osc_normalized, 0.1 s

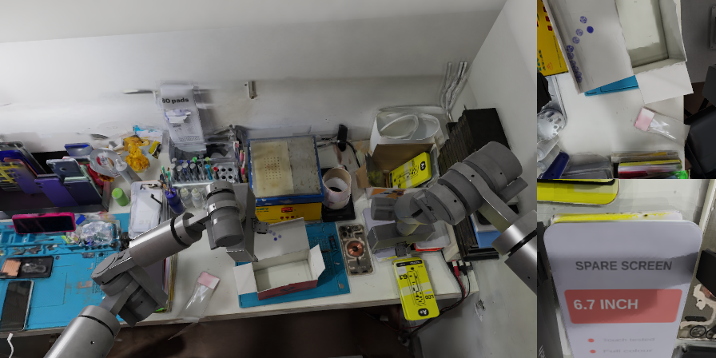R 464 -316 40, 3 1 -100, -11 99 0, 96. L 441 86 255, -1 -18 -98, -100 8 -1, 96. Camera 44 51 1379, 45 -1 -89, -7 -100 -2

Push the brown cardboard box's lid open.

[0.005, -0.001, 0.075, 0.000, 0.002, -0.041, -1.00, 0.000, 0.000, 0.000, 0.000, 0.000, 0.000, -1.00]
